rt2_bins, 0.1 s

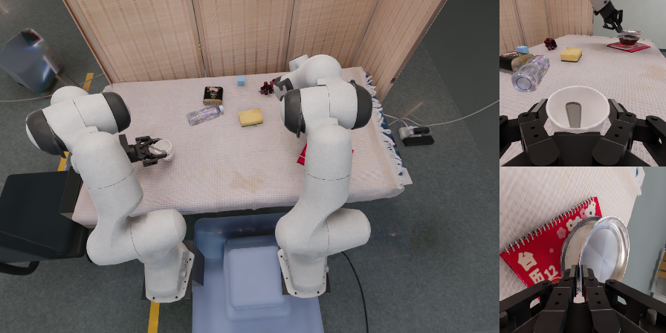R 492 -378 98, -57 -36 -74, -62 -41 67, 6. L 447 313 80, 37 -89 -27, -92 -38 0, 68. Camera -193 -47 1116, 46 -1 -89, -3 -100 0

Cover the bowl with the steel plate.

0 128 128 126 128 128 128 255 128 128 128 128 128 128 51
